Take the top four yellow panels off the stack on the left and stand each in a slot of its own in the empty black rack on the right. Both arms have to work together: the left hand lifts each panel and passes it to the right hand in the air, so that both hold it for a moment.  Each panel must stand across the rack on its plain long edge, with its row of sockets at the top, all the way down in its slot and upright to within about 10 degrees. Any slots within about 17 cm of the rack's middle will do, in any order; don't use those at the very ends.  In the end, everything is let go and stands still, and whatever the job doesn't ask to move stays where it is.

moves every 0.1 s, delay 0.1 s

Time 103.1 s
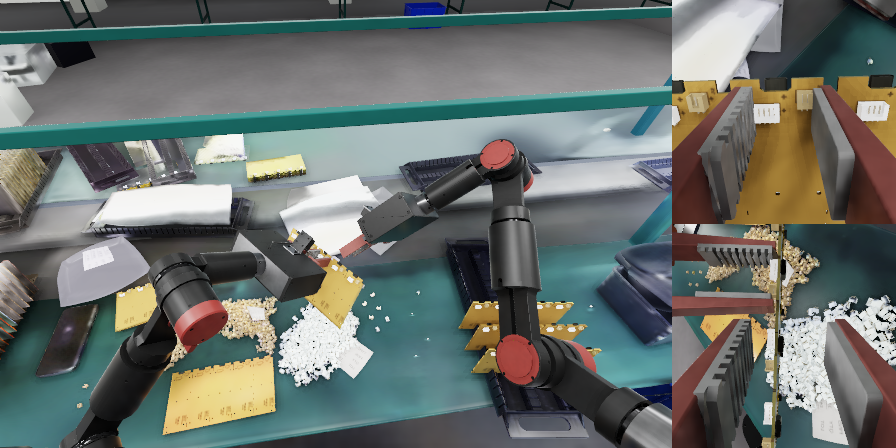C545 R504619348428569497554560559028e562604291 L493624350555560558572500431022e418630270 E500545

hold
hold
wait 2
L503492505
L507485509
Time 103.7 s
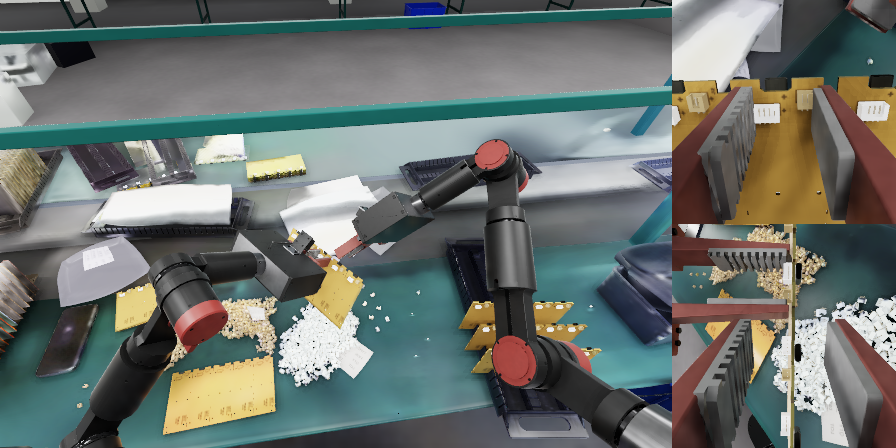C545 R502618348428569496555560558028e561604291 L493624350555561558572500431022e419629271 E500545

L508482510
L508484509
L505491505
L501497501
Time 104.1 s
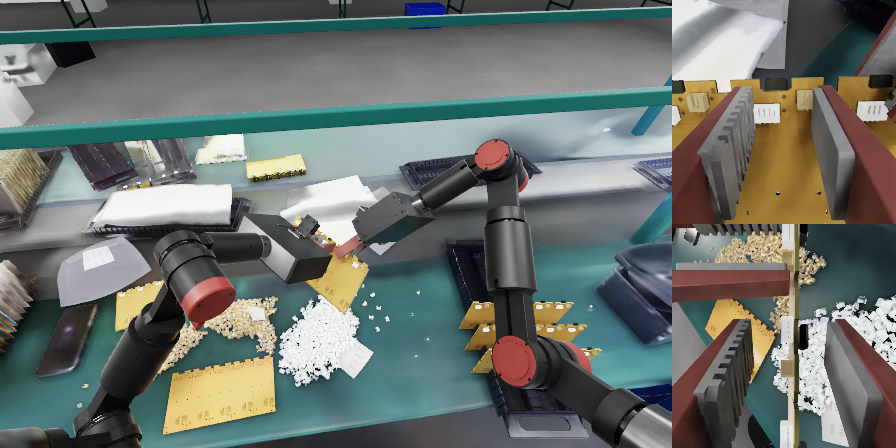C545 R502618348428569496555560558028e561604291 L495618354555560558572501431022e422626276 E500545

hold
hold
hold
R500500500500500500472
R500500500500500500472
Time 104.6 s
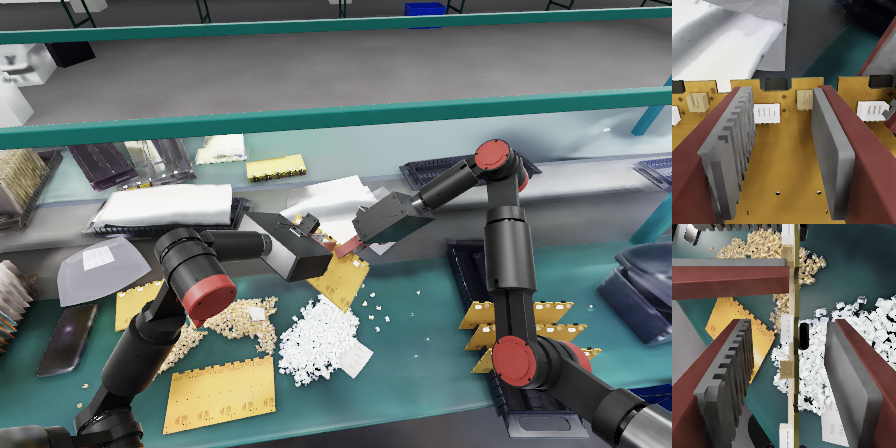C545 R502618348428569496555560558023e561604291 L495618354555560558572501431022e422625277 E500545

R500499500500500500482
R500499500500500500494
R500500500500500500494
R500500500500499500494
hold
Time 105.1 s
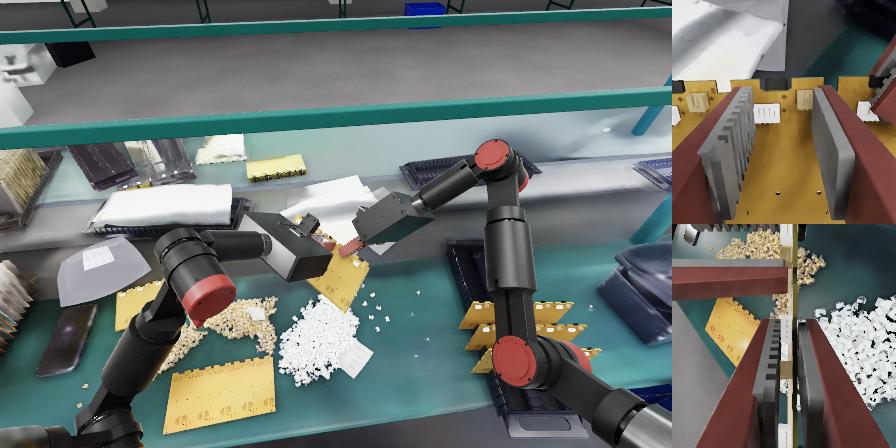C545 R502619348428569496555560558006e561604291 L495618354555560558572501431022e422625277 E500545

hold
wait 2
L500499500500500500514
L501499500500500500510
L501500500500500500507
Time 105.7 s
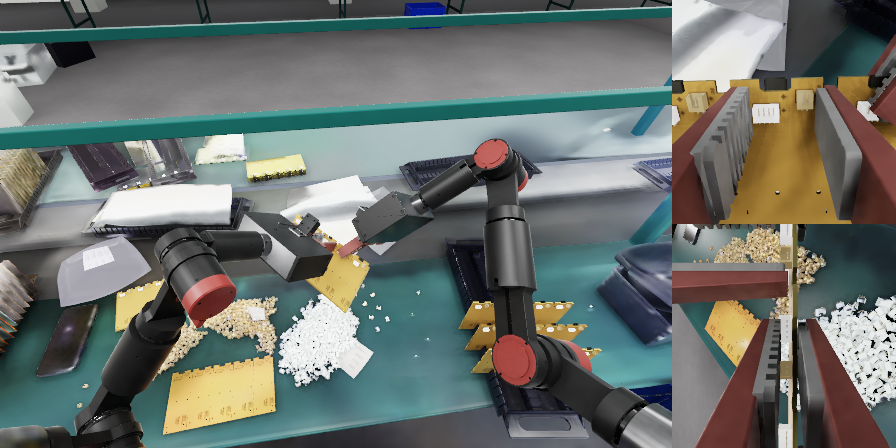C545 R502619348428569496555560558006e561603291 L495618354555560558572500431029e422625277 E500545

hold
hold
hold
L493491493
L486483486
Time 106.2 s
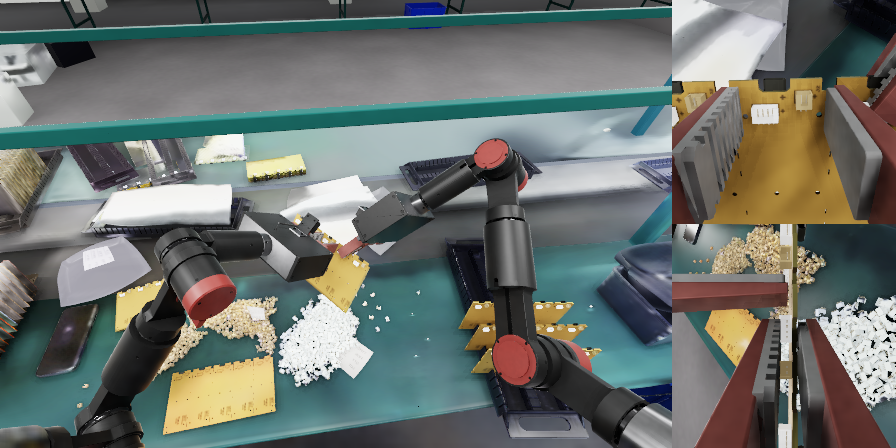C545 R502619348428569496555560558006e561603291 L495617354555561558572500431032e422625277 E500545

L491488491
L498497498
hold
hold
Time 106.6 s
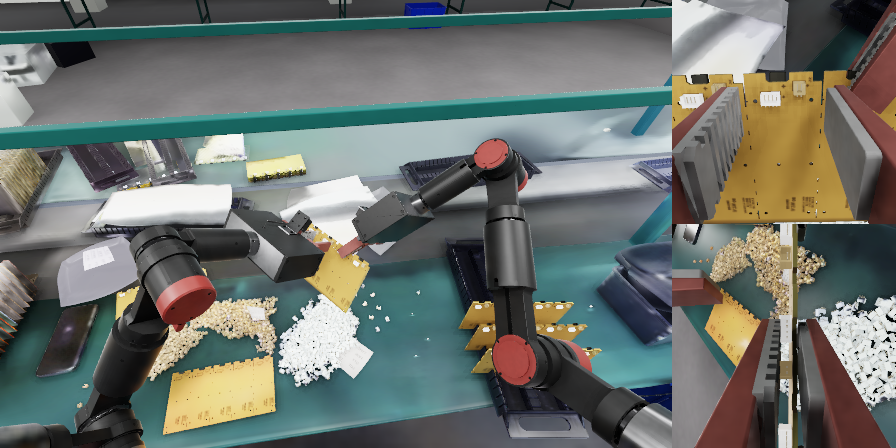C545 R502619348428569496555560558006e561604291 L492613351555560558572500431032e422625277 E500545

R503501501e502501500
R512503504503498499494e508503502
R524506509507496498494e518505505
R535510512509494497494e527507507
R546513513511492497494e534508509
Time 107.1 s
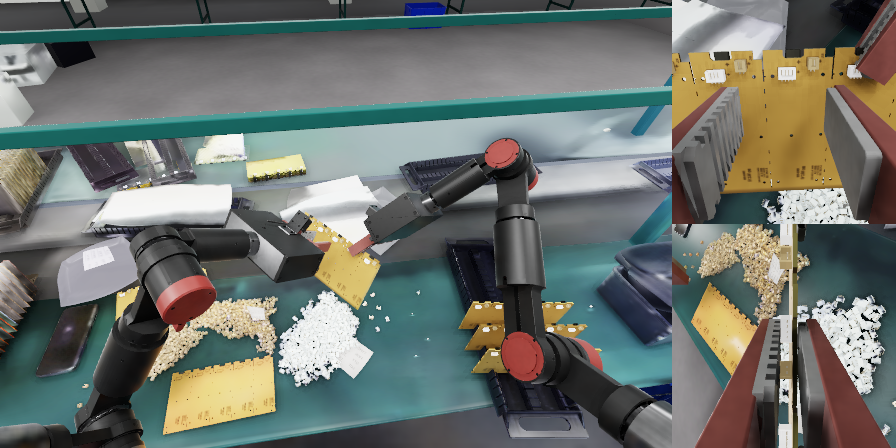C545 R510620351429570498553555565006e566605293 L492613351555560558572500431032e422625277 E500545

R555514513513490496494e541508508
R563516512513489494494e547507508
R569516510513488493494e552505506
R573516506513486493494e555504502
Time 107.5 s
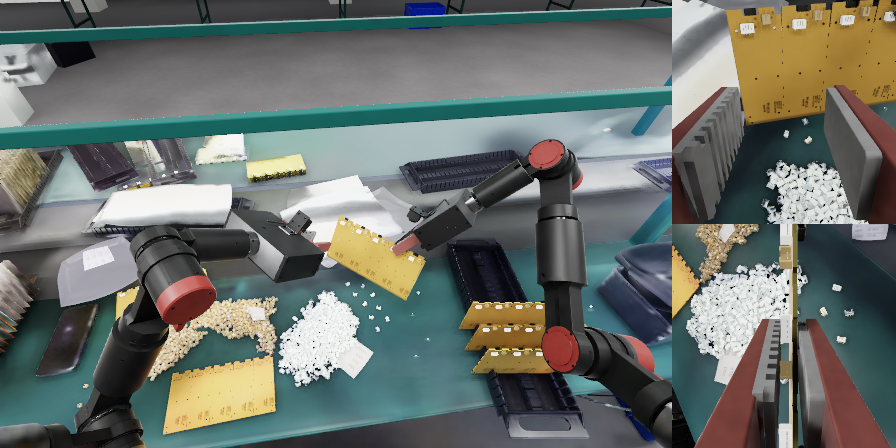C545 R533626356434575501544537582006e584608296 L492613351555560558572500431032e422625277 E500545

R576515502513485493494e557503498
R577513497512486494494e558501494
R576511492510486494494e556499490
R573509488509486494494e553496488
